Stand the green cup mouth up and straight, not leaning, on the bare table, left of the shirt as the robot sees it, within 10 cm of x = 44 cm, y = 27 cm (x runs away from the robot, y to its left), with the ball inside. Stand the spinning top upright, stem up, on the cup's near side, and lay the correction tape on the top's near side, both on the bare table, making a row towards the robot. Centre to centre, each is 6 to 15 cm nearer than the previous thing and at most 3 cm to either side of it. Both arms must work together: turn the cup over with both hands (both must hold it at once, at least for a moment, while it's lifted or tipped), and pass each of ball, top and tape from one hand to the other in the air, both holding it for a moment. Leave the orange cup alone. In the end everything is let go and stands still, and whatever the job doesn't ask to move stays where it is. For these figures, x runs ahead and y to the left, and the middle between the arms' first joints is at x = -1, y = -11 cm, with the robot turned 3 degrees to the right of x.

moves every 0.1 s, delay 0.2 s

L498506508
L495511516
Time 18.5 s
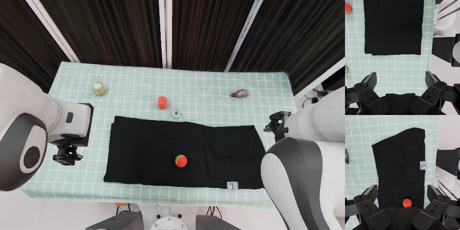C569 R566637282500600504494504400085e561557160 L438641285503600500499500400085e436555167

L489527537
L482542555
L476555572497500501500
L472563582495500501500
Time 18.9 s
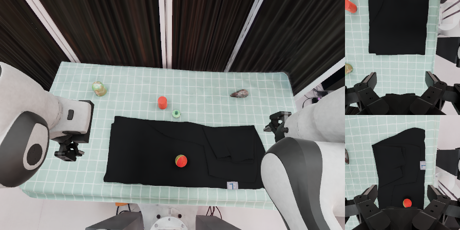C569 R566637282500600504494504400085e561557160 L437644292503600504500504400085e436553175

L469566587495501502500
L469567589495501502500
L469566589495501502500
L470564589496501502500
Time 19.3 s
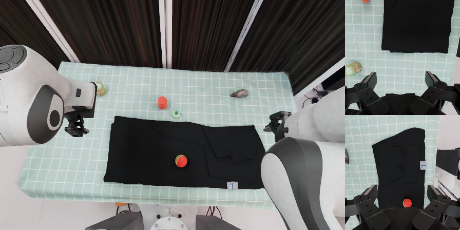C569 R566637282500600504494504400085e561557160 L431660314503600503502503400085e435549203

L471562589497501501500
L473562588
L475560585
L476558582
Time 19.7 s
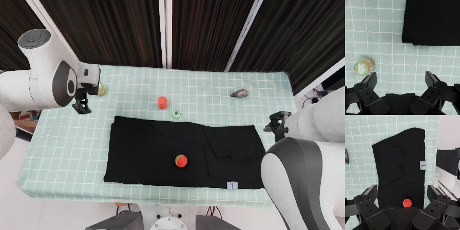C569 R566637282500600504494504400085e561557160 L423678338500600501502501400085e434556235

L480549570
L484541559499501499500
L490528541
L495517526
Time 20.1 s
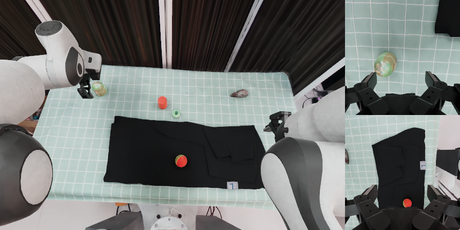C569 R566637282500600504494504400085e561557160 L416693358499600501502501400085e433568255

L498508514
L499503507
L500502503
L500503501
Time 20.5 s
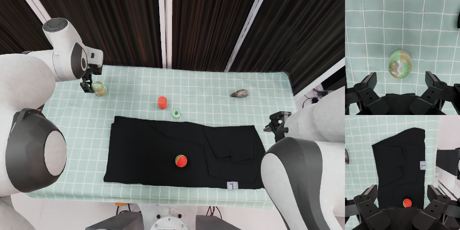C569 R566637282500600504494504400085e561557160 L415696365498600501502501400085e432575262

L500504500
L500504500
L500504500
L500503501
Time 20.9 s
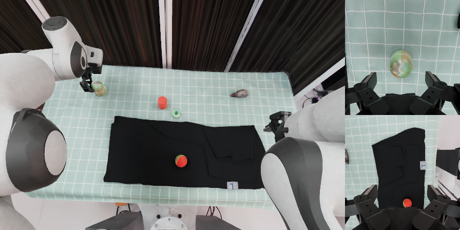C569 R566637282500600504494504400085e561557160 L415696365499600500502500400085e432575262

L501503502
L501502501
hold
hold
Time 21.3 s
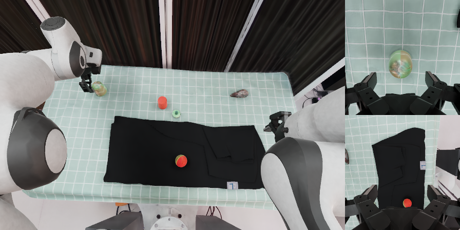C569 R566637282500600504494504400085e561557160 L414697365500600499501499400085e432576263

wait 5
L500504499
L501509500
L502522500
L503535500
R492503503500499501500 L503539502
R483506506500498502500 L502538503
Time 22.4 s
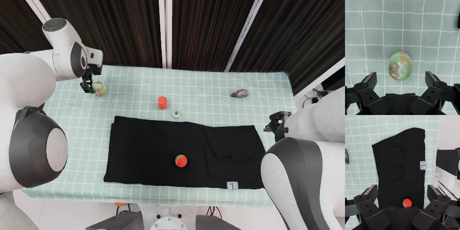C569 R566637282500600504494504400085e561556160 L415700364501600498501498400085e431578265

R460514513500496505500 L501527504
R438523520499495507500 L500515505
R422532525498494508500 L499505506
R415539529497494509500 L499500506
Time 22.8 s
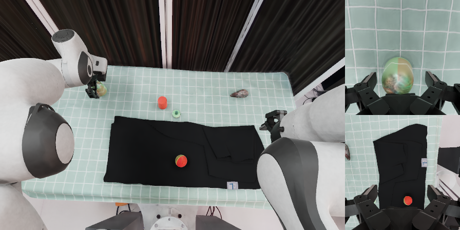C569 R559637284496600506497506400085e562555163 L416710364501600497501497400085e431581268

R413541530496494509500 L499499505
R414540531496494509500 L500500504
R414538533496494509500 L500502502502499500460
R413536534496494510500 L500502501501499500460
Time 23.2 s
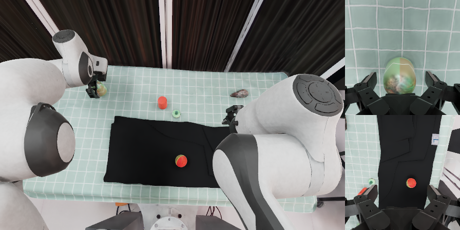C569 R537646290488599506504506400085e563552172 L416710365500600498501498400085e431582268

R414535534498493511500 L500503500501500500460
R415535534500492511500 L500503499500500500460
R419534533504489513500 L500502499500500500460
R423533531507487515500 L500502498500500500460
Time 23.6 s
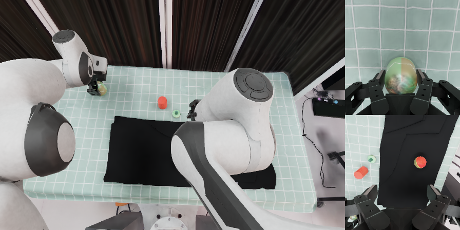C569 R509655299477597504512507401085e560548193 L416710366500600500501500400053e431582268

R428531529511484518500 L500496498500500500460
R433530527515482519500 L500490498
R442526524518482519500 L501474497500500499490
R458521519516486514500 L501474497
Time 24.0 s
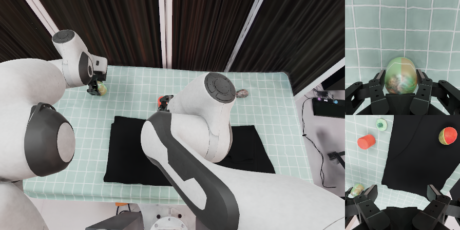C569 R487663307458590510524521405085e554549208 L416710366500600500502500400053e431582268

R464518517516487513500 L501460495500500498490
R470514515514490511500 L501464493
R469513515516488513500 L503461481499500487490
R471513514515489512500 L504470480498501487490
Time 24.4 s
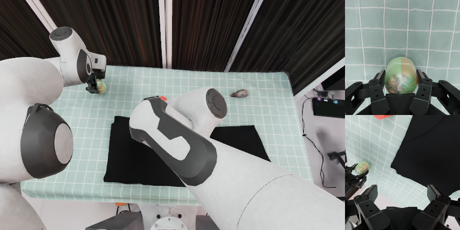C569 R475667311442579517532542415085e549551217 L416705367501600501502501400053e430580266

R468516515517487514500 L503468470499501479490
R471515514515489513500 L501474474499501484490
R465517516518486517500 L505473463499502473490
R473514515514489514500 L506478469499502479490
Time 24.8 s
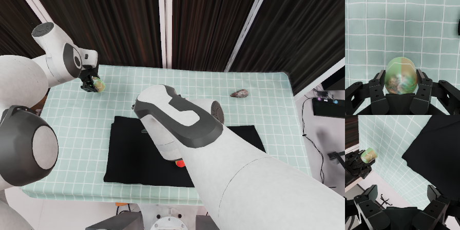C569 R469669313431569521535558427085e547553222 L416699364516599502503501400053e426577263

R466516518519486518500 L509477460500502469490
R460518521524483522500 L510474453500502460490
R452520523529479526500 L512471445500502451490
R451524526530479528500 L508469441501502447490
